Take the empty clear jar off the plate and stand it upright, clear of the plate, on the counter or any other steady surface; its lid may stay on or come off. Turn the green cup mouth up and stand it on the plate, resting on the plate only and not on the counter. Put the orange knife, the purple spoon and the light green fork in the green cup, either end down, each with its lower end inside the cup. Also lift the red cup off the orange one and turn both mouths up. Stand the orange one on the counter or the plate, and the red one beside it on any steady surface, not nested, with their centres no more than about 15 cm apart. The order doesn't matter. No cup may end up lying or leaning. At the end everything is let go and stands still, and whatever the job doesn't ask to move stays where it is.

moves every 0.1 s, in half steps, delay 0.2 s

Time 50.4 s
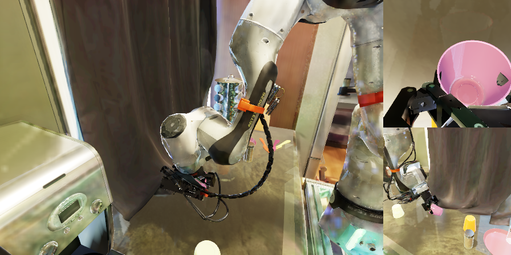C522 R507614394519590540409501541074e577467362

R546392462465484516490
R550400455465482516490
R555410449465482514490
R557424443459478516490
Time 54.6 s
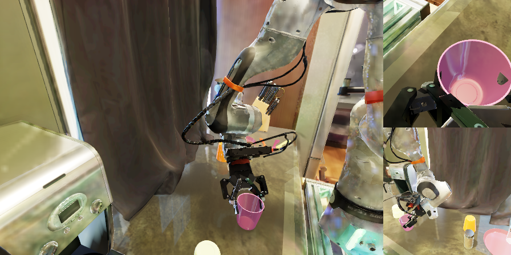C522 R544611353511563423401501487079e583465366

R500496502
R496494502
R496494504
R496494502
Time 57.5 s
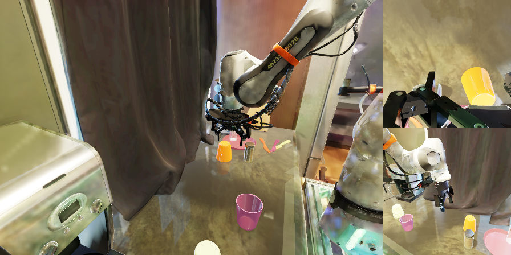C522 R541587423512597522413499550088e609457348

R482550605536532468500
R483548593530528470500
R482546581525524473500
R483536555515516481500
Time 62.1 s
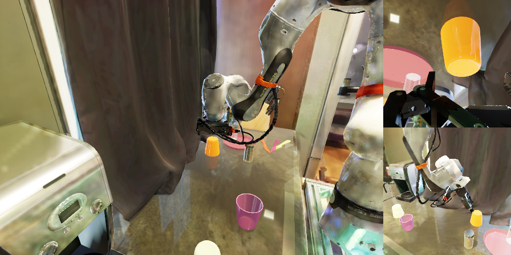C522 R527595459508584554401501514088e592464374

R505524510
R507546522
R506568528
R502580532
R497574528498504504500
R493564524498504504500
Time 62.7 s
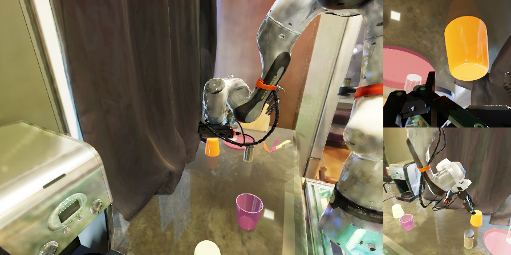C522 R529601462509583555401502513088e590467378

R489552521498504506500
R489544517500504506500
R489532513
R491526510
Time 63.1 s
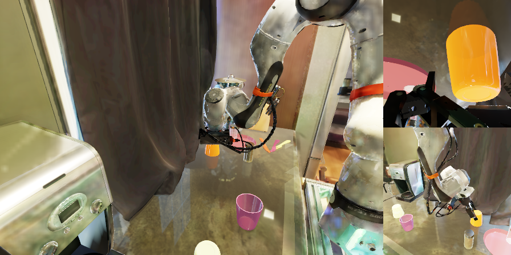C522 R530610466510583554401502514088e586471385

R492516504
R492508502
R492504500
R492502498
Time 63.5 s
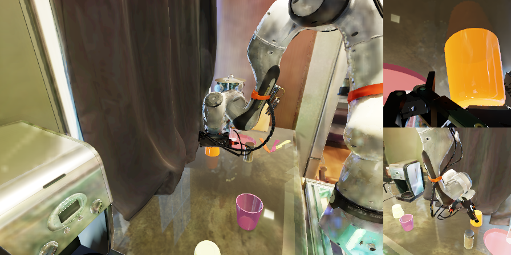C522 R530613467510583554401502514088e585473387

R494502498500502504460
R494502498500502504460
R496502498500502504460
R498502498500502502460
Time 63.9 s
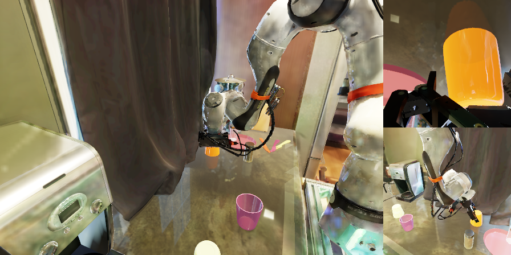C522 R529613467509583554401501514076e585473388

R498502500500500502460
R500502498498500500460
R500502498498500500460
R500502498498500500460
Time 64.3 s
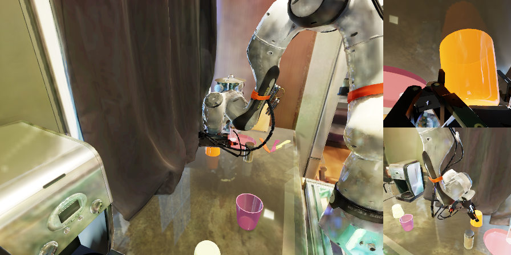C522 R529613467509583555401500515065e584473388

hold
hold
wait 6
R500488498488500501490
R500476496480500503490
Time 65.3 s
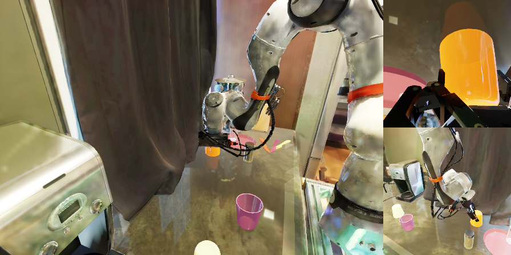C522 R529613467508584554401500515065e585473388

R502464496472498505490
R504454494470498504490
R505452484470498502490
R504452470470500502490
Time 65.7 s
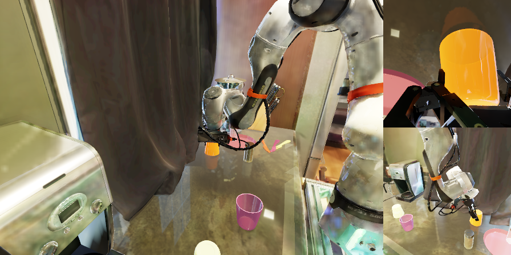C522 R528611467507591542401500516065e587473388

R501458450466502502490
R504466434460502502490
R504470418454504502490
R505470410450504501490
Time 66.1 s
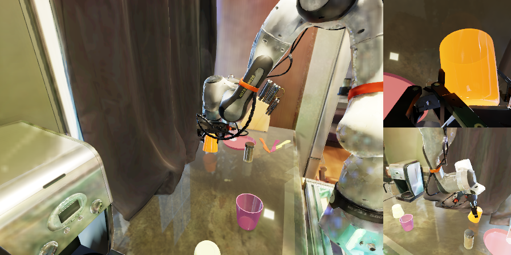C522 R525607463502597524402497518065e591471388

R501472398442506503490
R496472390436506507490
R490474385429506510490
R486478381425506512490
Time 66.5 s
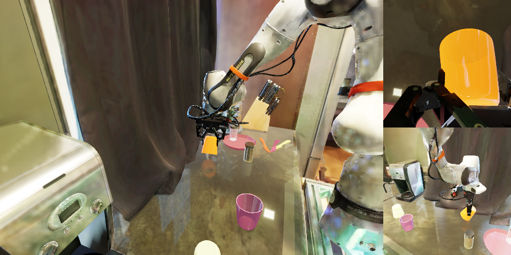C522 R523606450497600496403498523065e594470388

R482482381423508516490
R478486381421508518490
R474490380419508520490
R474492382419508522490
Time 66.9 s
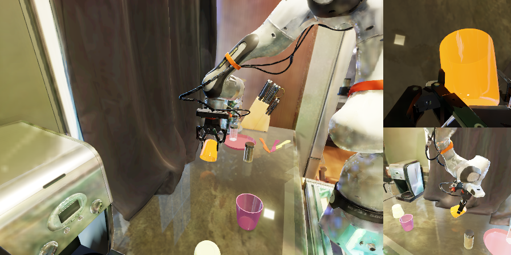C522 R521604433488591461404499529065e597472392

R472496384421508524490
R472500388421508526490e518570585
R475504403431506522490e514574579
R478508417439504521490
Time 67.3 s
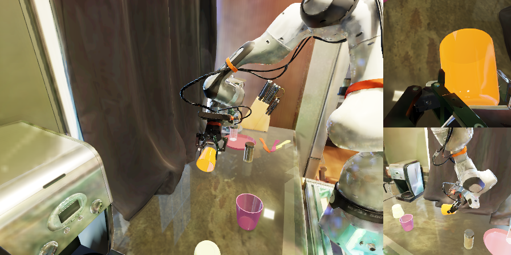C522 R517606416474568431406500535065e599479402

R483518445457502514490
R488526469472500508490
R493524488482498503490
R494520496490496499490
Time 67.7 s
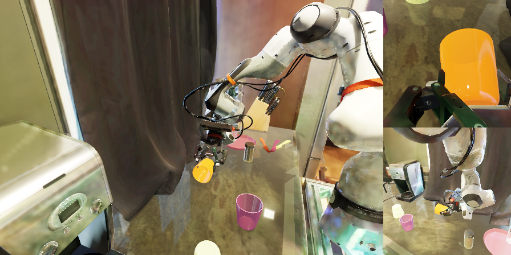C522 R513612406466547419408499538065e601489412

R498514498494494498490
R502512496496494496490
R512506493498492496490
R521500487500492496490
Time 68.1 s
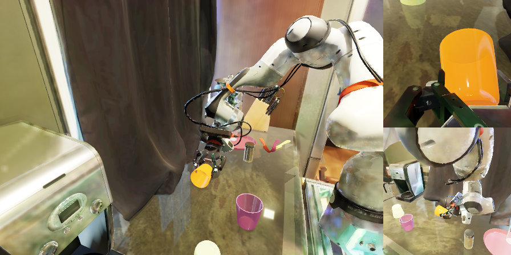C522 R512616406463543417408499540065e601495416

R521498489500492496524
R521498489500492494524
R521498489500492494524
R521496489500492494517
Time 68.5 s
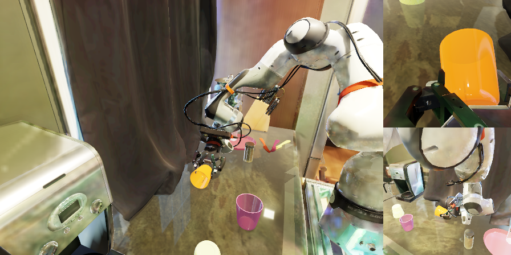C522 R512616406463543417408498540071e601496417

R519496487500492494509
R517494487500492494500
R517494487500492494500
R517492489500494494500
